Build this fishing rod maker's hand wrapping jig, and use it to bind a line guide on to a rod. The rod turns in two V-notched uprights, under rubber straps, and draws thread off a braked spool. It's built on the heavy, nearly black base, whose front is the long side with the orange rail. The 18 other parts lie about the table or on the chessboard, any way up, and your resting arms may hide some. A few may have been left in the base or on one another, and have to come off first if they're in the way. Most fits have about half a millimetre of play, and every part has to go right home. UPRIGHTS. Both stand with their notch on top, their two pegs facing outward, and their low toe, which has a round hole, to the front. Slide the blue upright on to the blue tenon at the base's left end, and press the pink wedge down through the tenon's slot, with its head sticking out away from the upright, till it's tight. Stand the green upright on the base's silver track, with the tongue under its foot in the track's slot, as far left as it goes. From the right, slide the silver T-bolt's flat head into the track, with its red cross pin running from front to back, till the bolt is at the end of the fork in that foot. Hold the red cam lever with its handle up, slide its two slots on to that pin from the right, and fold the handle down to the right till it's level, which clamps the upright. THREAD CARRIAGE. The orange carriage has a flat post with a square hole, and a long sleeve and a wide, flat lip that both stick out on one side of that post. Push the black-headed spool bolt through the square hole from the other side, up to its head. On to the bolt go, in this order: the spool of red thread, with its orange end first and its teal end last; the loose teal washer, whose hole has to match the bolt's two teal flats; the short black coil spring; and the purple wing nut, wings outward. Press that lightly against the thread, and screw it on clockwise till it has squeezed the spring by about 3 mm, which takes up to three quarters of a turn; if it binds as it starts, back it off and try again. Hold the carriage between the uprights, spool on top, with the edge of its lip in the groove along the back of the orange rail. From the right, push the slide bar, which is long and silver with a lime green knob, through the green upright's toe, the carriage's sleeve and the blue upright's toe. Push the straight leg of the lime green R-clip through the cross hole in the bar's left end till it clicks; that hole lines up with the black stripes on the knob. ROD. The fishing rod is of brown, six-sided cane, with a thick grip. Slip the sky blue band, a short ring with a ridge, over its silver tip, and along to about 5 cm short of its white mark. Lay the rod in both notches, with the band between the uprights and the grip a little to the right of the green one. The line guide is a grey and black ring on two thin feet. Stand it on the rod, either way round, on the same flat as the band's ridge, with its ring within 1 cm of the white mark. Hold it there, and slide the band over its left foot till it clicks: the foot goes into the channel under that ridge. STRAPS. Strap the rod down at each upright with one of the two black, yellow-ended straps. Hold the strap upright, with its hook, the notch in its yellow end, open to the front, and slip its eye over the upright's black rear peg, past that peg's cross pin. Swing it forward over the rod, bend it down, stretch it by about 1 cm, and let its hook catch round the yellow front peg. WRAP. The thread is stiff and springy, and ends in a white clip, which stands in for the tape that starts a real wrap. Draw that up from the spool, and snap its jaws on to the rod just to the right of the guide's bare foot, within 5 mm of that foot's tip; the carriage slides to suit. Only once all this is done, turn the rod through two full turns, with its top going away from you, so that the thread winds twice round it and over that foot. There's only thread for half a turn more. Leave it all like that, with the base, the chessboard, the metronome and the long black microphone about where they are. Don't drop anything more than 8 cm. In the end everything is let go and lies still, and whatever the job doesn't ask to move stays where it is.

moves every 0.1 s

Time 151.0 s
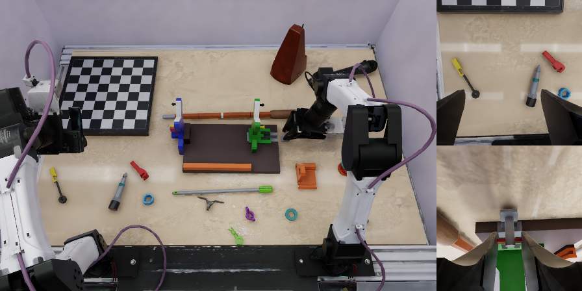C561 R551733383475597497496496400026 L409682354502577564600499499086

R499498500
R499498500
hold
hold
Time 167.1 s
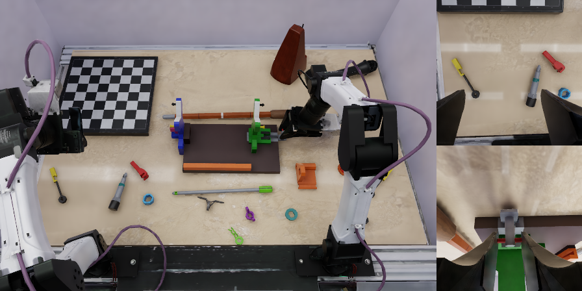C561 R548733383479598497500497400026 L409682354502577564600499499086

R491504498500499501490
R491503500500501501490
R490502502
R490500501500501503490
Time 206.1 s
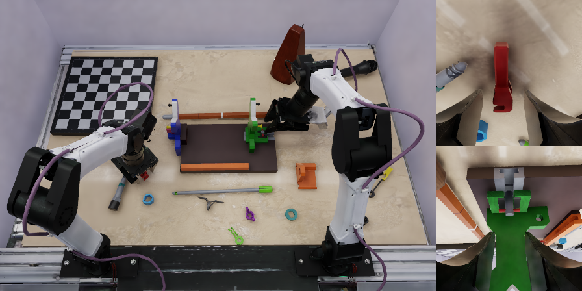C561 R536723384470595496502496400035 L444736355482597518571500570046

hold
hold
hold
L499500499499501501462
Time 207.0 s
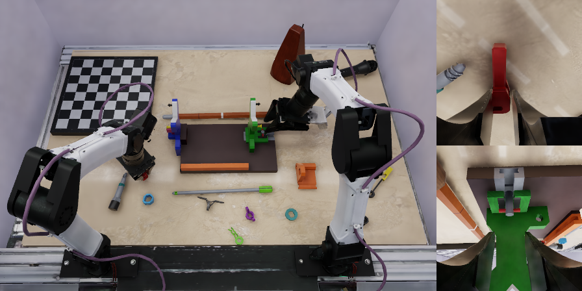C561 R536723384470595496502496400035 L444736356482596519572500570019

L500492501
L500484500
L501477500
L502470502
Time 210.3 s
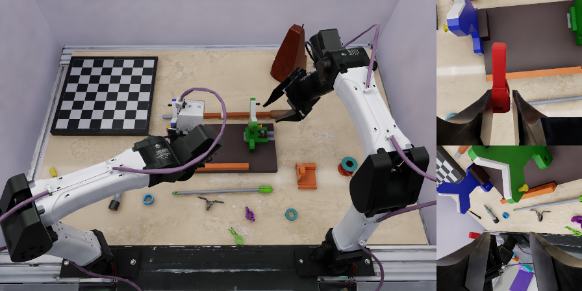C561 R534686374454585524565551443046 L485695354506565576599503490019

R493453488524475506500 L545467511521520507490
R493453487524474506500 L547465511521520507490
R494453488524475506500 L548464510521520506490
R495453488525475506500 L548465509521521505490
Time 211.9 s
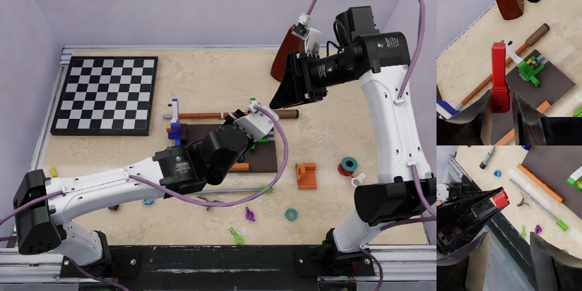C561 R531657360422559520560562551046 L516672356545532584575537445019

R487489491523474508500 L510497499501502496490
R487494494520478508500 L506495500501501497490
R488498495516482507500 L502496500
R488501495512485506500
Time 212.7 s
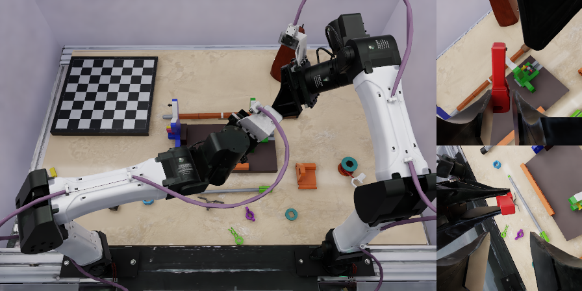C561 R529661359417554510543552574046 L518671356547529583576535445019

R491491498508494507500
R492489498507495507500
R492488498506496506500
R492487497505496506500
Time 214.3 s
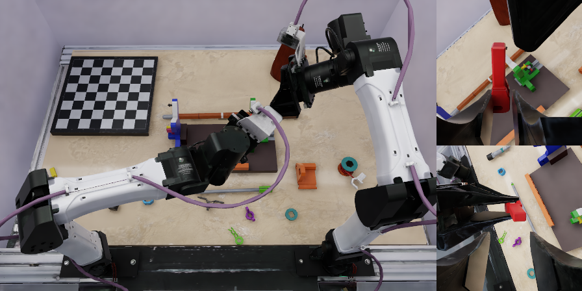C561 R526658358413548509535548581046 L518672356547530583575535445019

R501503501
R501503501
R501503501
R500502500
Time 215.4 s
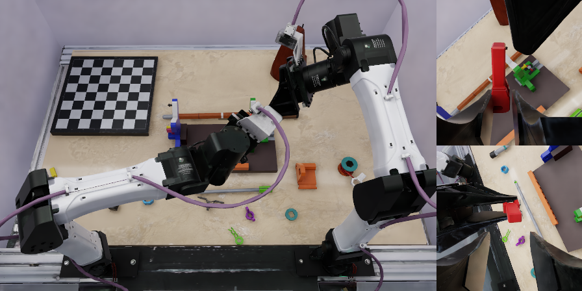C561 R526661359412548505534554577046 L518672356547530583575535445019

R499502505495497507500
R499497501498497506500
R499493498501498505500
R499493498502498504500
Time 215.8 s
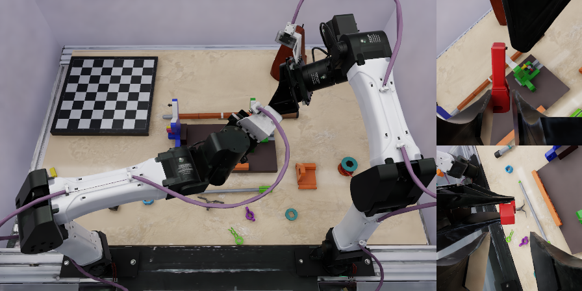C561 R526662360411546502532557575046 L518672356547530583575535445019

R500495499501499504500
R500495499501499504500
R500496499501499503500
R499497499
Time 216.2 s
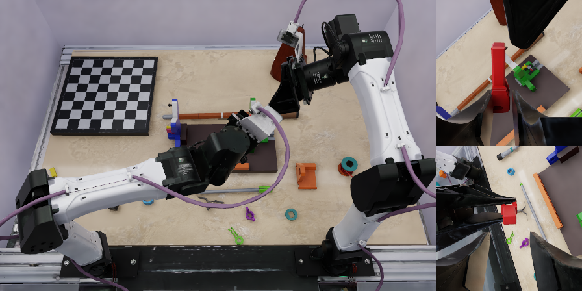C561 R526661360410544502530558576046 L518672356547530583575535445019

hold
hold
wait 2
R495503500
R491505500499499500500
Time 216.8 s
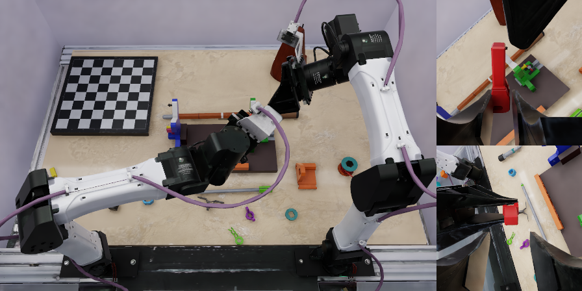C561 R526661361410543502529558577046 L518672356547530583575535445019

R488507501
R488509500
R488510500
R490509500
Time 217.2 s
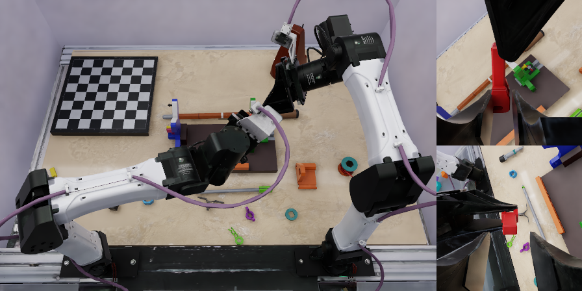C561 R523662361409542500527559576046 L518672356547530583575535445019

R490507499
R490506498
R493504498
R496503498
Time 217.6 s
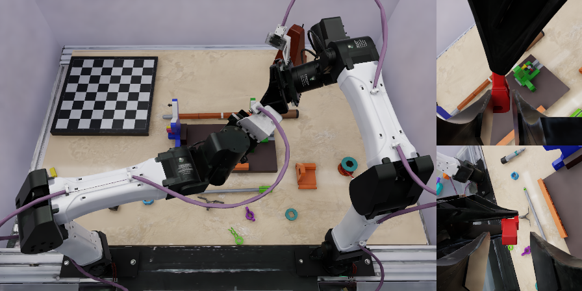C561 R520664361409542499527559576046 L518672356547530583575535445019

R498503499
R499504499
R499504498
R500504498
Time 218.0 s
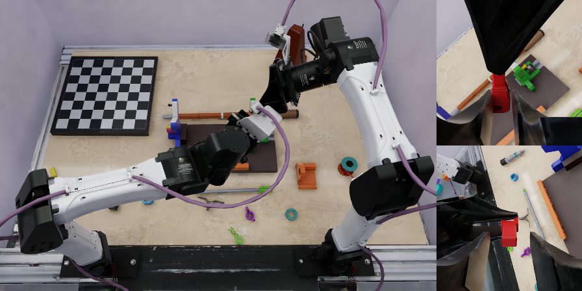C561 R520664361409541500527559576046 L518672356547530583575535445019

R500504498
R501503499
R501503501
R501502501
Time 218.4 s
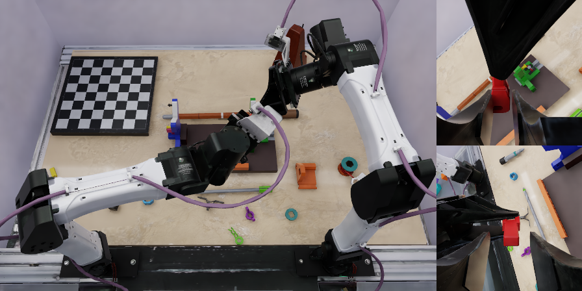C561 R520664360409542501528559576046 L518672356547530583575535445019

R500502501
hold
R500501500499500500461
R500500500499500500461
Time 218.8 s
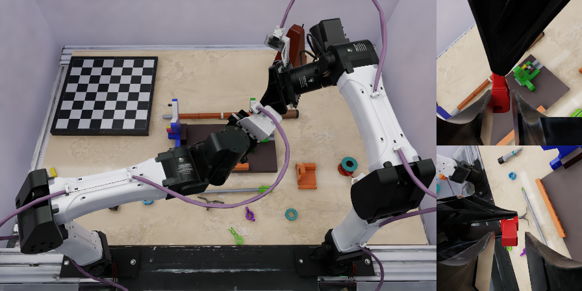C561 R520664361410543501529558576035 L518672356547530583575535445019

R500500500499500500473
R500500500499500500493
R500500500499500500493
R500500500500500500493
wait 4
L500500500500500500514
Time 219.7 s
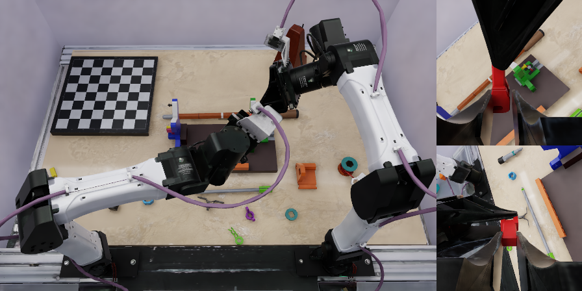C561 R520664361410543501529558576015 L518672356547530583575535445020

L500500500500500500514
L500500500500500500513
hold
hold
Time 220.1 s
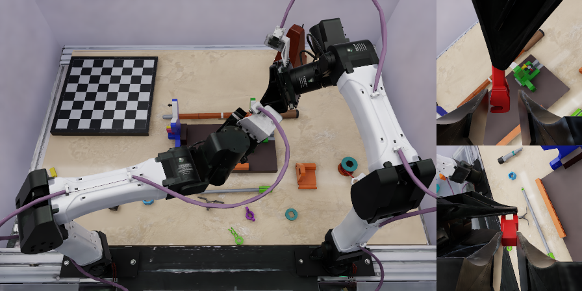C561 R520664361410543501529558576015 L518672356547530583575535445032

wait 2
L499496496
L497492492
L495486486
L492480482
L490476481
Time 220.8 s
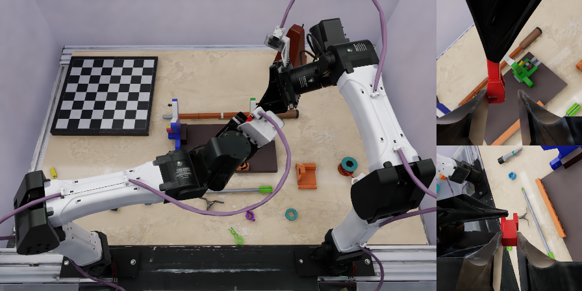C561 R520664361410543501529558576015 L517669352548530583574537444032

L489476482499498498500
L491485488499497498500
L493493494498497499500
L495500499
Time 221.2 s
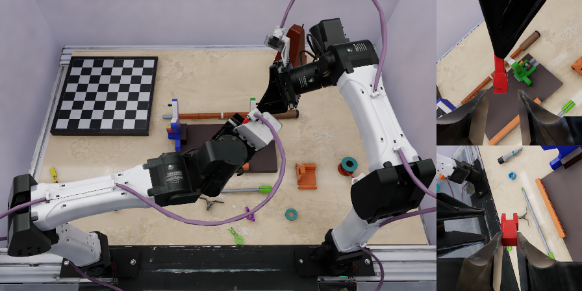C561 R520664361410543501529558576015 L516664348548529583575536444032

L496501500
L498499500
L499498501
L499498501
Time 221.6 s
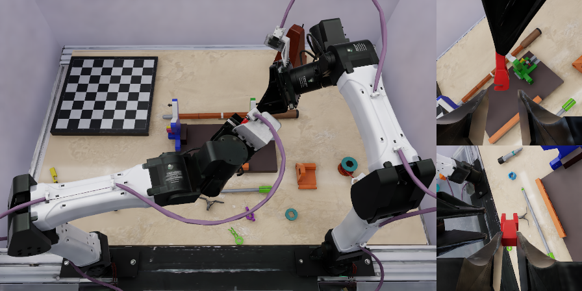C561 R520664361410543501529558576015 L515664348547530583575535445032

hold
hold
hold
hold
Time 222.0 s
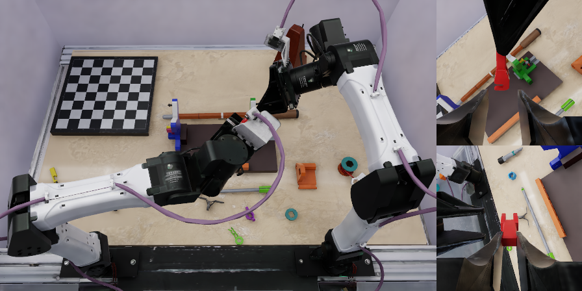C561 R520664361410543501529558576015 L515664348547530583576535445032

hold
R507503493503497496490 L505511501501500499540
R514507486506494493490 L511522502501499498540
R519514486509492490490 L516536504501499497540
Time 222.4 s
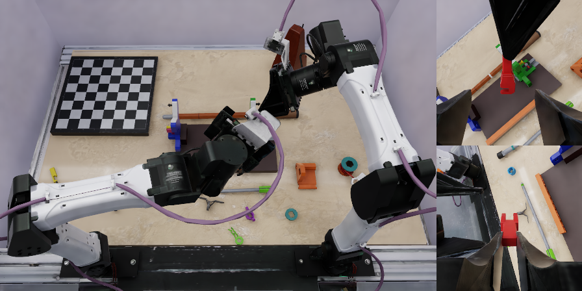C561 R521666359411546499528557577015 L516665348547528584577533446073

R520518490512490488490 L520550505501499498515
R519519494513490488490 L522554504500499498511
R520523500513490488490 L524553504500499497500
R521527504513490488490 L524548503501499495500
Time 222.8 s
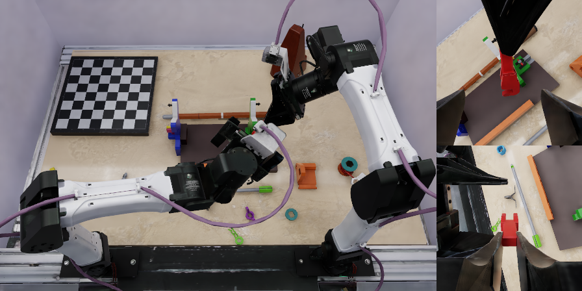C561 R525671356416554496526547584015 L520677350545529584578534447086

R521531507512490488490 L523545503501499494500
R522538512511490487490 L522548502501499494500
R522543516510490487490 L522549502501499494500
R521544519510490487490 L521548502501499494500
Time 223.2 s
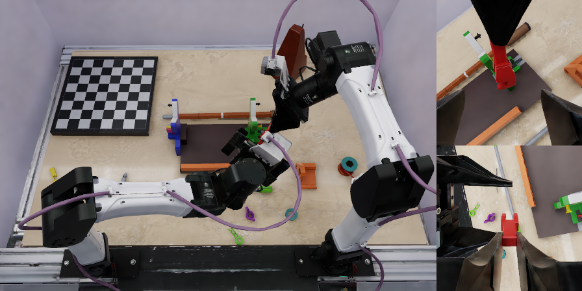C561 R530678358423563496522533592015 L526689351545526585580531448086

R521547524510490487490 L521548501501499494500
R521547528511490488490 L520548501502499494500
R520546530512490488490 L519547501502499494500
R518547532512490488490 L518548501501499494500
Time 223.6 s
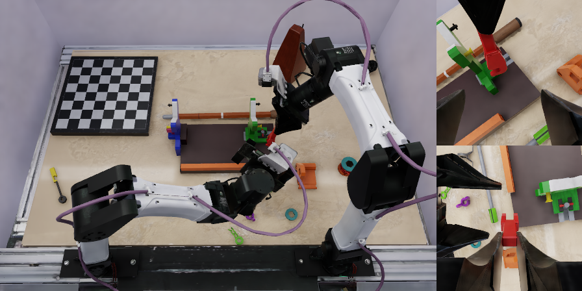C561 R535690364431572495517523596015 L532703353545524586582528450086

R515547533512490488490 L517547500501499494500
R513546533511491489490 L516544500501499494500
R508546533510491490490 L514538499501499494500
R505542531509492491490 L512530499501499495500
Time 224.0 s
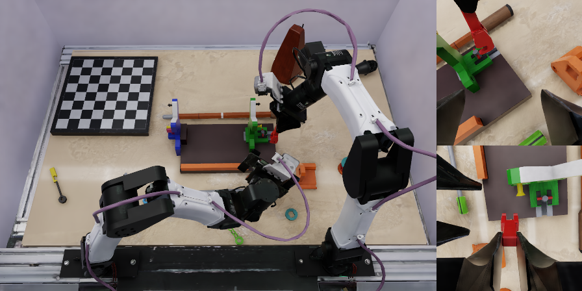C561 R538704374439579497510512599015 L537718354544522587584526452086

R502538529509492492490 L511520499501500494500
R500532524507493492490 L511513499501500494500
R500523516505495494490 L510508499501500495500
R499520514504496495490 L507505498501501496500
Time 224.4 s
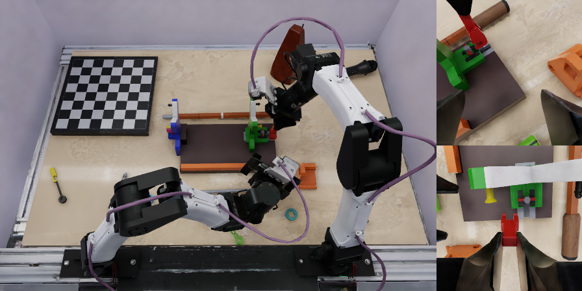C561 R538711380444583499506505600015 L539722354543520588585523453086

R499517513503497496490 L505504497
R498517512503497497490 L503504497
R497518510502497497490 L503505496
R498515510502497497490 L502506496
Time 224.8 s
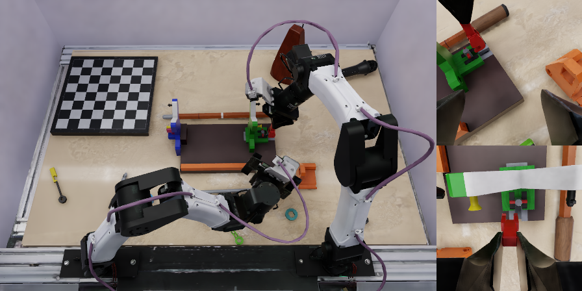C561 R538714383446584501504502600015 L540721354544519588585522453086

R498514509501497497490 L502507497
R498515509501497498490 L500507498
R498514510501498498490 L499505499
R498509509502498498490 L499503499
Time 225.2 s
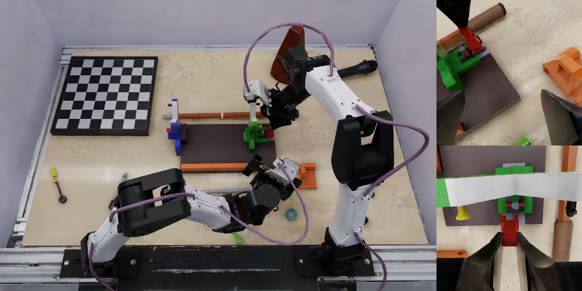C561 R537717384447585500503502600015 L540722354544518588585521452086

R499506507 L499502499
R499504506 L498503499
R500504505 L498503499
R500503505 L498502499
R500503505 L498503499
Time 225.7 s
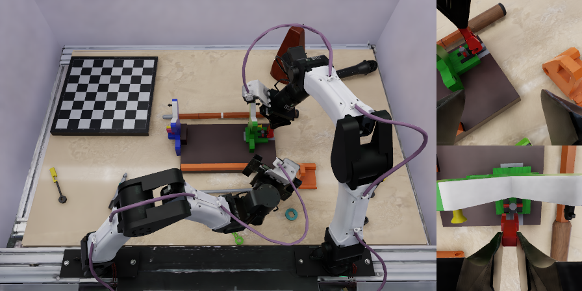C561 R537718384448586500502501600015 L540722354544518588585521452086

R500503505 L499502499
R499501504
R499499504
R499497503
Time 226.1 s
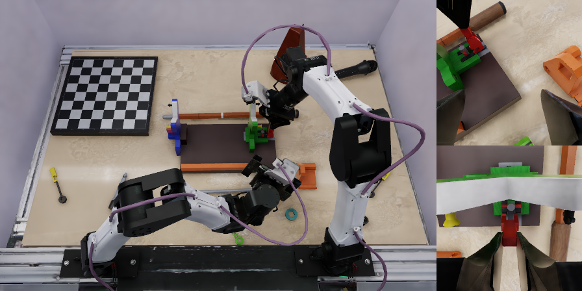C561 R537719385449586500501501600015 L540723354545519588585521452086

R500498502
hold
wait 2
R497501499
R494501498500499501490
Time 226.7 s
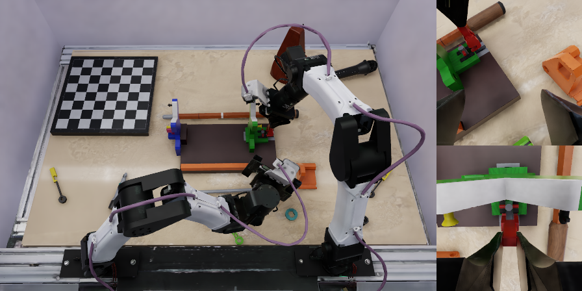C561 R537718386449586500501500600015 L540723354545519587585521452086

R494502498
R495502498
R498502497
R499502497
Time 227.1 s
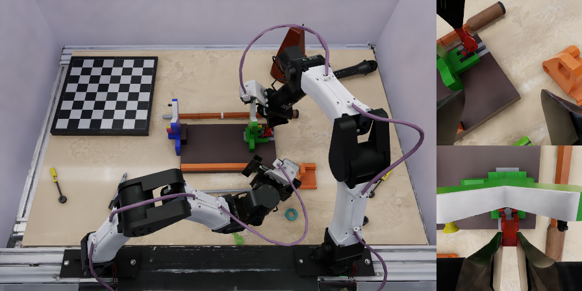C561 R535718386449586501500499600015 L540723354545519587585521452086

R499502497
R499502496
R499502496
R499502496
R499502496
R499502496
R500502496
R500501497
R500500498
R500500498
hold
hold
hold
R500500498
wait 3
R498500498
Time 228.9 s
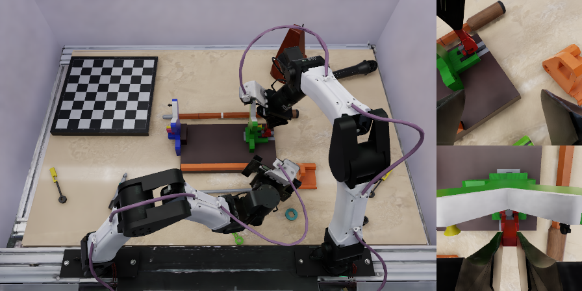C561 R535719386448586500500499600016 L540723354545519587585522452086

R496500496
R495500498
R494501499
R494500500
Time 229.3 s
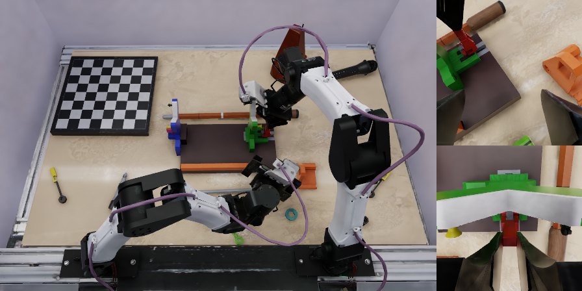C561 R535719385448585501501500600016 L540723354545519587585522452086

R494499501500500501490
R494499500
R493499499500499501490
R492500499
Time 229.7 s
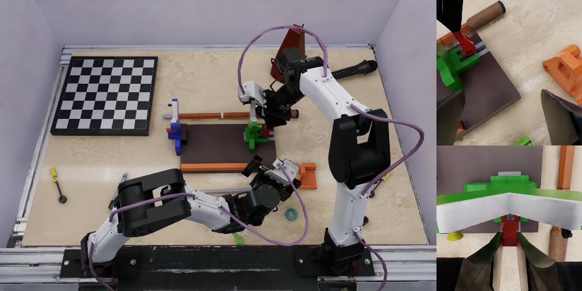C561 R534719385448585501501500600016 L540723354545519587585522452086

R491501499500499500490
R490500500
R489500501500499501490
R490499501
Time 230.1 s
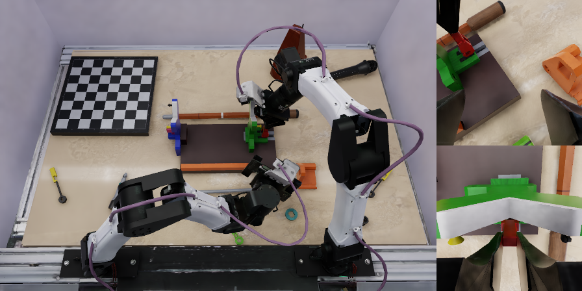C561 R533719385448585501501500600016 L540723354545519587585522452086

R491498500500499502490
R490499500
R489500499500498501490
R489500500
R489500500
R489500500
R489500500
R489500500
R489500501
R489500500
R489500500
R490500501
R489500501
R489500500
R490500501
R489500501
R489500500
R489500500
R496500500500497501490
R502500500500496500490
R502500499500496499490
R500501500500497499490
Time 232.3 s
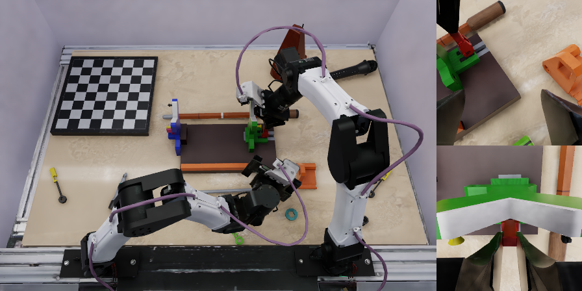C561 R533719385448586501501500600016 L540723354545519587585522452086

R497501502500499499490
R497500503500500500490
R498499503500500502490
R497499501500498502490
R496499499500497503490
R494500499500497501490
R493501499500497500490
R492501500499499500490
R491500501499500501490
R492499501500499502490
R493498501500499504490
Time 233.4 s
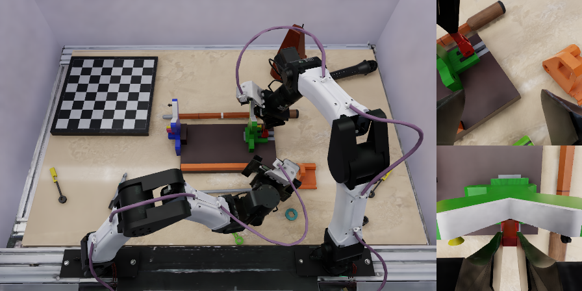C561 R533719385448586501501500600016 L540723354545519587585522452086

R492499500500498503490
R491500500500497501490
R491500500
R491500500
R491500500
R491500500
R491500500
R491500500
R491500500
R491500500
R491500500
R491500500
R491500500
R491500500
R491500500
R494500501
R497500501
R500500501
R503500501499498500490
R505500502
R505500502
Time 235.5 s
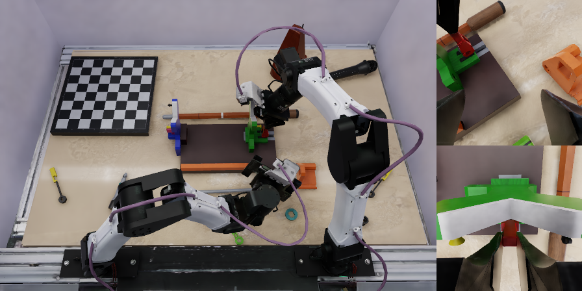C561 R533719385448586501500499600016 L540723354545519587585522452086

R504500503
R504500503
R504500503
R504500503
